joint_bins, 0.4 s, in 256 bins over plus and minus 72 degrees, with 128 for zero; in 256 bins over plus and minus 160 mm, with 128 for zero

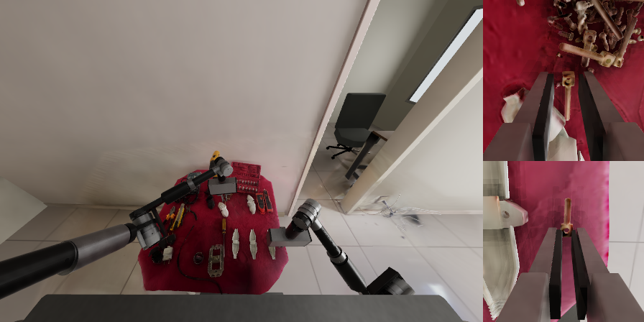R joints 119 -81 -124 -112 24 123 43, 374 -180 23, 11 0 -99, 1 -100 0, 5. L joints -132 -97 146 -68 -31 98 -62, 625 104 20, -1 0 -100, 11 -99 0, 13. Torso joints 555. Base. Camera 139 1 718, 77 0 -63, 0 -100 0

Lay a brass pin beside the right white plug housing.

127 129 127 129 128 126 128 61 130 127 126 129 131 128 129 38 128 128 128 128
